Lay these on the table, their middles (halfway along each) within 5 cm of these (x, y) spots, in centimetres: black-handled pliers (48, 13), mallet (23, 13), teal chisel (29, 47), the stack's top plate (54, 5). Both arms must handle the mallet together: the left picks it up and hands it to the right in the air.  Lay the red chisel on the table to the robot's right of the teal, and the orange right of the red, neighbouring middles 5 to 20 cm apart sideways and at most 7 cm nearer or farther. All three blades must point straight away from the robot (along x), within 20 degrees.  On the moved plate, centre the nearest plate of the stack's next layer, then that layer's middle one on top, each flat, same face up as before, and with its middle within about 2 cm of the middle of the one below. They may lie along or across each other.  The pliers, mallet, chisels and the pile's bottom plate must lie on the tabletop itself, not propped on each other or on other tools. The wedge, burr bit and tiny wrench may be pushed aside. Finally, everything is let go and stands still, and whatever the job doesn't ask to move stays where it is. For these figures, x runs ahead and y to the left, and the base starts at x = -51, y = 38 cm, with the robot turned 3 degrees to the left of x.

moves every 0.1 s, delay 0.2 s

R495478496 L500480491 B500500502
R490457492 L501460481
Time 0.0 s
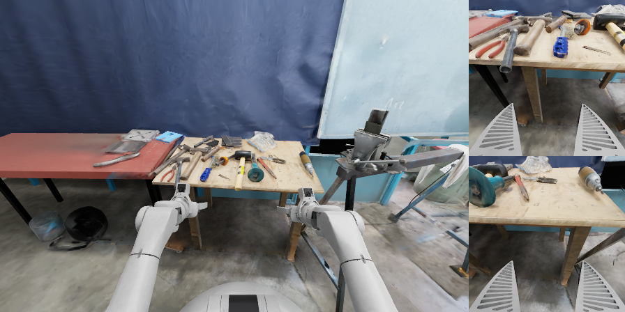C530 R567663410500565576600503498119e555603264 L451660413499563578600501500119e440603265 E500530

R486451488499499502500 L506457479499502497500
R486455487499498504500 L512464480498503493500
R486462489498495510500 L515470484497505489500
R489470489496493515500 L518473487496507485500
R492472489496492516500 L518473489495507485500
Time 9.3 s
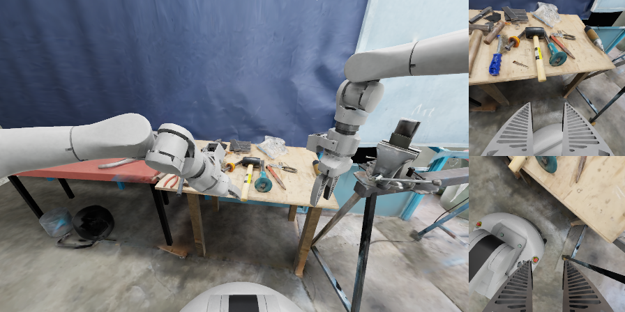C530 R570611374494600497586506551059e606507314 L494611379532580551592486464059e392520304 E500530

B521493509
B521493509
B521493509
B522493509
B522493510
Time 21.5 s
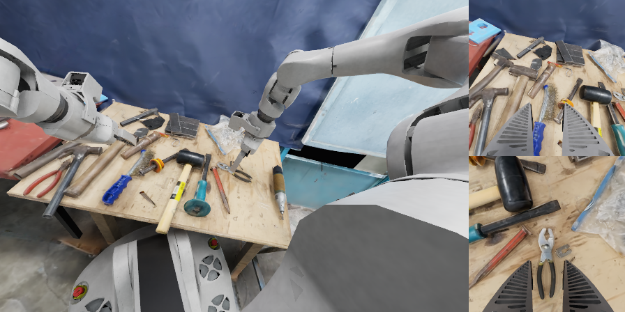C543 R536638381487599507544500590059e598512330 L443610358509580560599486504059e379520248 E473547

R501500502
R501500502
R501500502
R501500502
hold
hold
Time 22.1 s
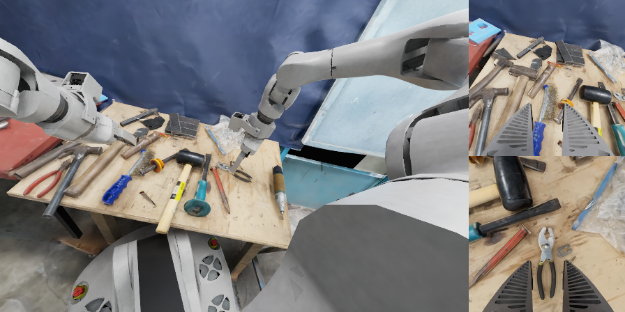C543 R536638381488599507544499590059e598513330 L443610358509580560599486504059e379520248 E473547

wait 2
R500502500
R500504499
R499504499
R497504499
R496503499
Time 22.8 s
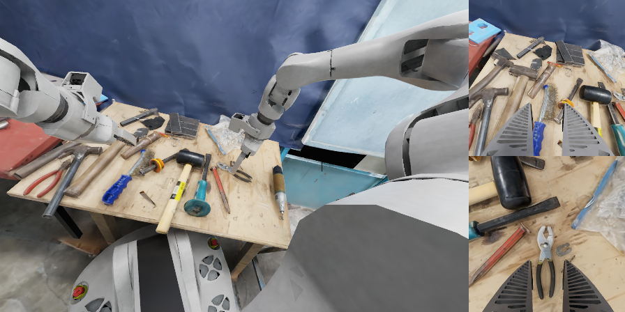C543 R537640381489599507544499590059e598513330 L443610358509580560599486504059e379520248 E473547

R496503499
R496504499
R496504499
R496504499
R496503499
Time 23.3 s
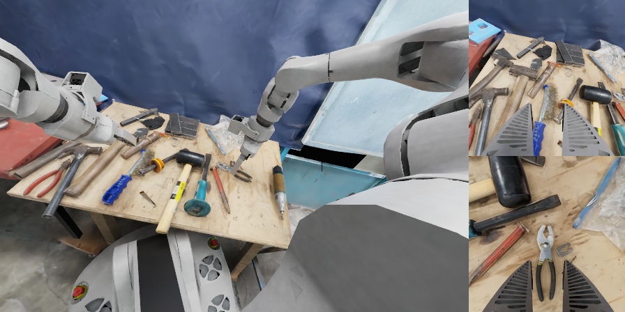C543 R537642381489599507544499590059e598514331 L443610358509580560599486504059e379520248 E473547

R496503499
R496503499
R496504499
R496505499
R496503499
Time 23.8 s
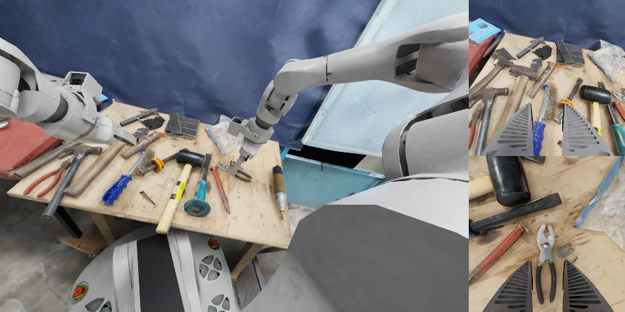C543 R537644381489599507544498590059e597515331 L443610358509580560599486504059e379520248 E473547

R496502499
R496502500
R497502499
R497502499
R496503499
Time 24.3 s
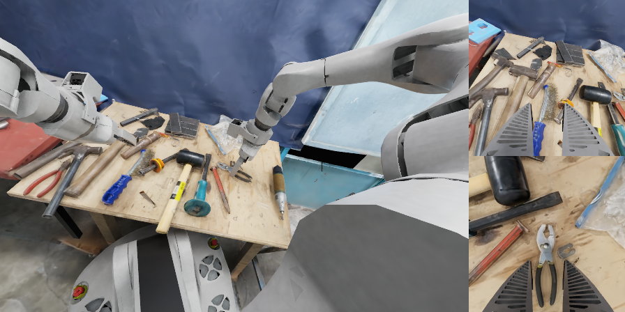C543 R537645381489599507544499590059e597515331 L443610358509580560599486504059e379520248 E473547

R497503499
R497502500
R497502500
R496503499
R496503499
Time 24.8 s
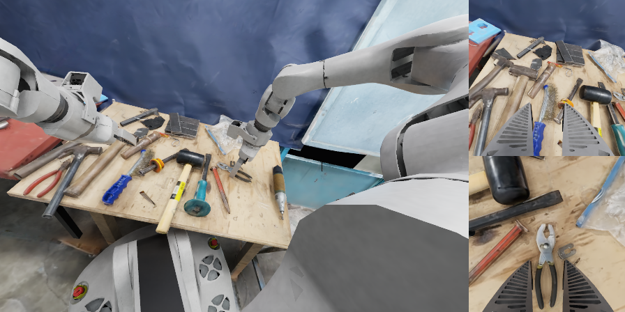C543 R537646381489599507544499590059e597516332 L443610358509580560599486504059e379520248 E473547

R500500500
hold
hold
R499501498
R499501498
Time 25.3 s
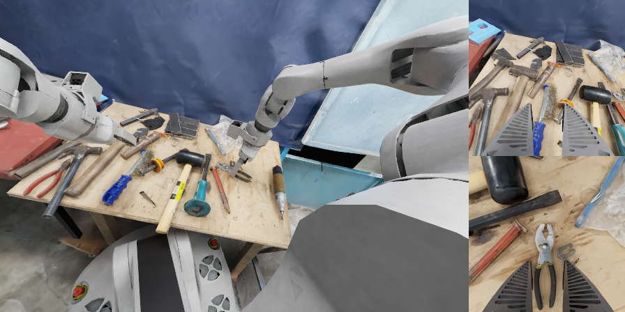C543 R537646381488599507544498590059e597516332 L443610358509580560599486504059e379520248 E473547

R499500499
R500500499500500499460
R500500499500500499460
R500500499500500499461
R500500499500500500470
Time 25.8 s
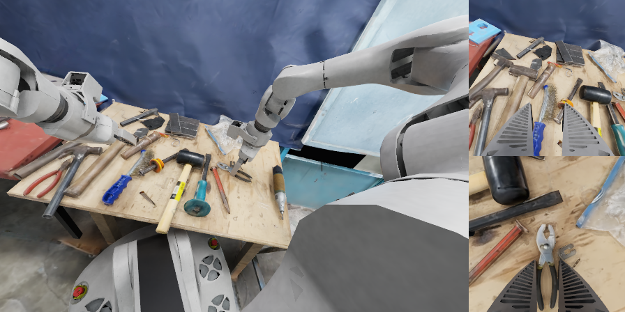C543 R536646381488599507544498590031e597516331 L443610358509580560599486504059e379520248 E473547

R500500500500500500470
R501500500500500500470
R501486500
R500473500
R499466502
R499465501
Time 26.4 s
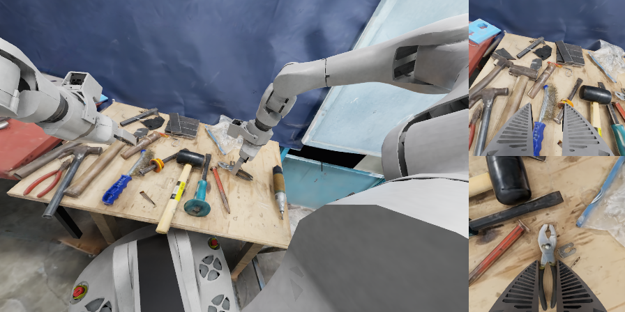C543 R537641380489599507544498590031e598514331 L443610358509580560599486504059e379520248 E473547

R499478501
R499492501
hold
hold
hold
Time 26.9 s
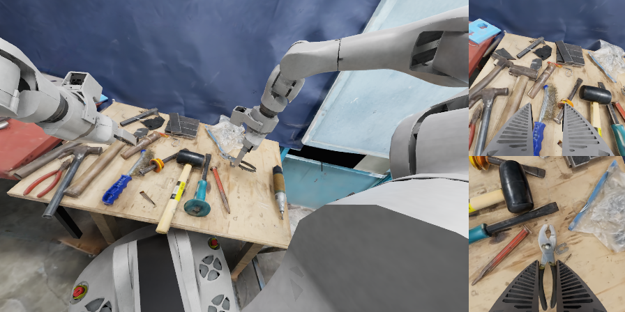C543 R536632381488599508544498590031e599510329 L443610358509580560599486504059e379520248 E473547

R504501503499499500490
R508501508499497500490
R508501514501496500490
R507501514501496501490
R507501514500496501490
R507500514500496501490 Le500491501
R507500513501496500490 Le500489501
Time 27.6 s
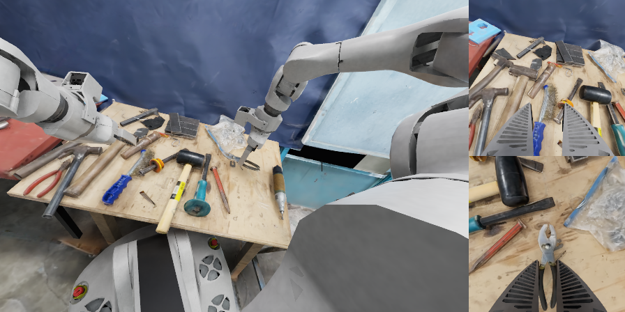C543 R542633386488599505538500593031e599510329 L443611358509580559599486504059e379519249 E473547

R507501512501496500490 L505495505502500500495
R506500513500496501490e501506500 L511504501502501499495
R507501513500496501490e501508500 L514509498
R506502511500497501490 L516511497500502499500
R506502511500497501490 L516510498e503497510
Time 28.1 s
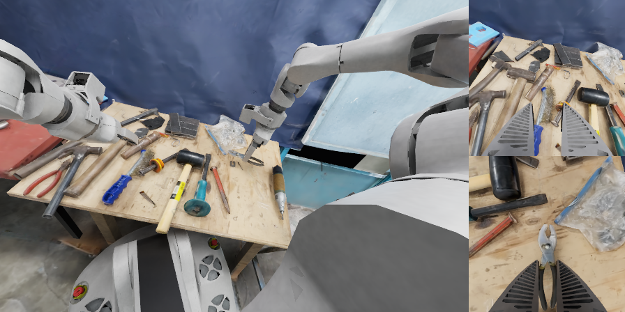C543 R546634391488599505532500595031e599511329 L446610359510578562599486503055e379518250 E473547

R507502512500496500490 L516510497500501499500e503496510
R509503511500496500490 L515503502502501499500
R506502508501497500490e501506500 L510503500
R505503507500497500490 L511507498500501499500
R505503508500496501490 L512509498500502500500
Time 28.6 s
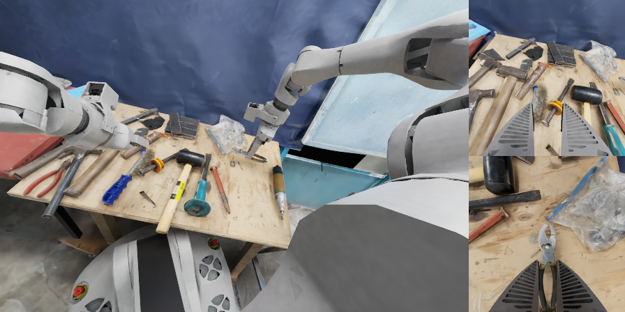C543 R550634396487599504527500596031e599512330 L453612360512577563599484500055e381520255 E473547

R506503512500495501490 L514510497
R506503510500496500490 L514510497500501499500e504497511
R508504510500496500490 L515510498501501499500e504497511
R507504509500495500490 L514503502502502499500
R508505509500495500490 L514506500
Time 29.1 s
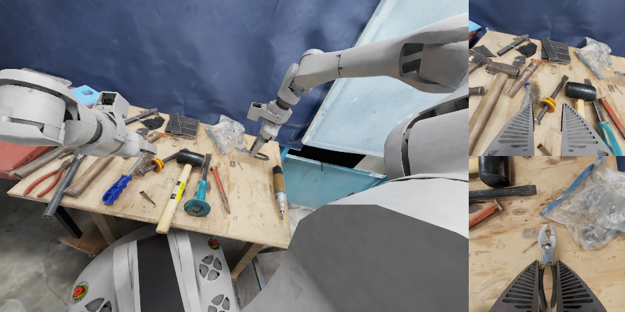C543 R553635401486599503521500598031e598514330 L460616360514576564599483498055e382521258 E473547

R505504506500497500490 L509507498
R503506504 L508509498500501500500
R501508502 L509510499
R500509502 L512511498500501500500e506498512
R498508504 L512510498501501500500e506497512
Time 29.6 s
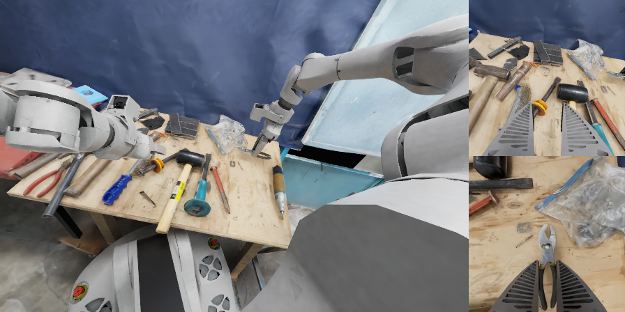C543 R556638403486599502518501598031e597516331 L467618360517575565598482495055e384523262 E473547

R497508505 L512505502
R497508504 L513506500501501499500
R497508503e499509501 L512509499
R497505503e500508501 L507510498500501500500
R501505500 L507510498
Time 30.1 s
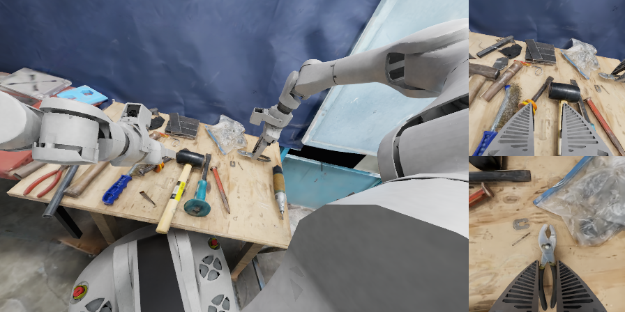C543 R556641404486599502517500599031e596518332 L474619361519573566598481493055e387524267 E473547

R501503501 L509511498500501500500e507496511
R499502502 L511511499501501500500e508496512
R498502502 L510505503502501500500
R497501502 L510507501501501500500
R497501503 L510511499500501500500
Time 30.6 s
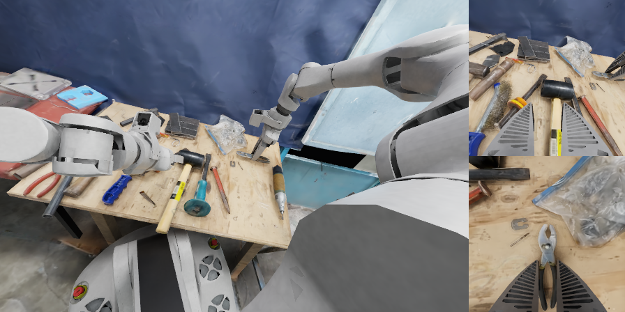C543 R557643404486599502517501598031e596520332 L480621361521571567598480491055e390526271 E473547

R497501504 L510512498500501500500
R496501504 L505510498
R496501503 L502513498500501501500e506497508
R496501503 L502517499e507498509
R496501503 L503514502
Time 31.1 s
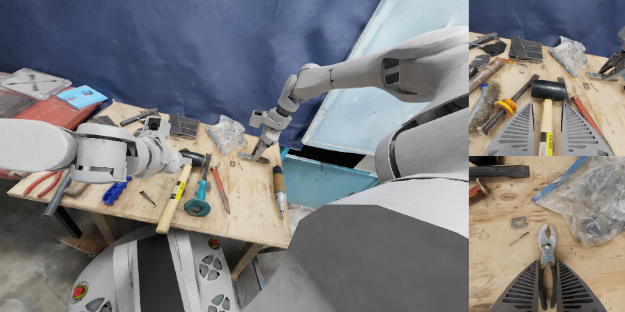C543 R557644404487599502517501598031e596520332 L486626361523570568597479489055e393529275 E473547

R495501503 L503516500501501500500
R495501503 L503519498
R495502503 L502520497e508504508
R495501503 L502517498e508501508
R495500503501499501517 L499508500
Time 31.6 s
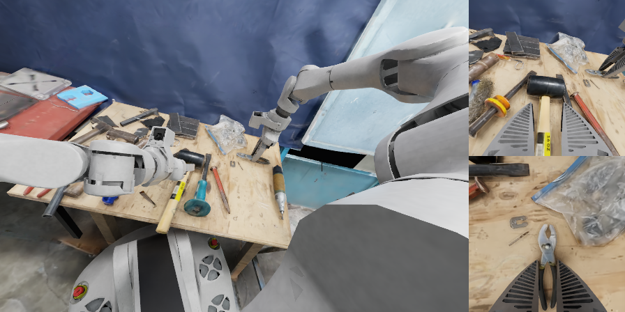C543 R557645404487599502517501598031e596520332 L489632361524569568597479488055e396531278 E473547

R495499503501499501517 L497505500
R496499503501499501516 L496505498
R496499503 L495505498
R497500503 L495506498
R498500502 L495506498
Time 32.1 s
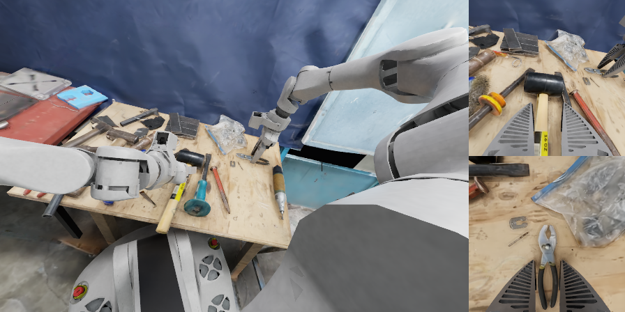C543 R557645404486599502517500599046e596521332 L490633361524569568597479488055e397532279 E473547

L496501501
R499494501 L497501501
R499489501
R501487500
R503489499
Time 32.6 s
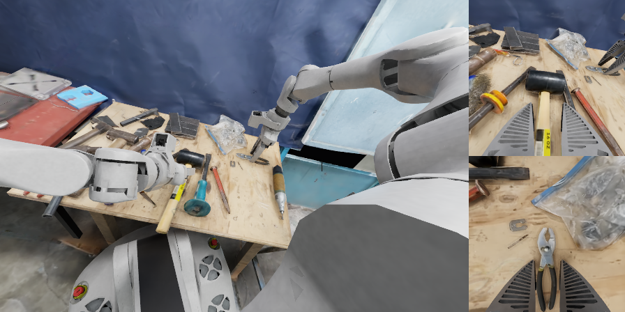C543 R555643405485599503516499599046e596520332 L489634361523569568597479488055e398532280 E473547

R504491498 Le503493504
R504492498 Le503492505
R504494498 L501497502
R504495498
R505495497 L500502498
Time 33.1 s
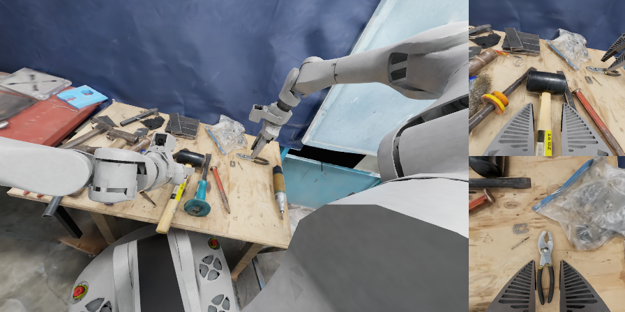C543 R555638405485599503516499599046e597518331 L489633361523569569597480488055e398530280 E473547

R505495497 L500502498
R504495498 Le504492505
R504496498 Le504491506
R504497497 L501496503
R504497497
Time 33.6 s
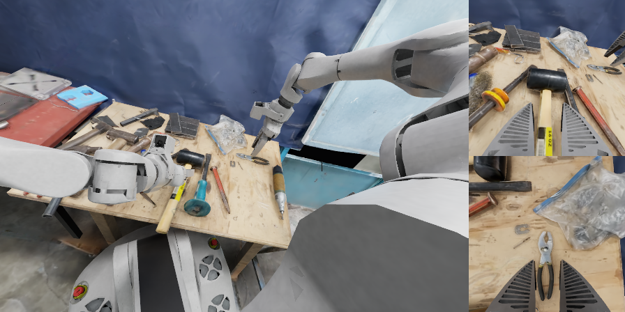C543 R555635405485599503516499599046e598516331 L489634361523569568597480488055e399529281 E473547

R504496497
R505496497
R505496498
R504497498 Le505492505
R504497498 Le505491506
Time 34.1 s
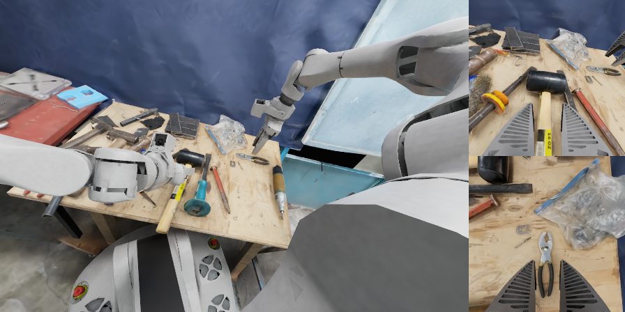C543 R555632405485599503516499599046e598515330 L488634361523570568597479488055e399527282 E473547

R504497497 L501497503
R504497497
R505499497
R505501497
R504502497
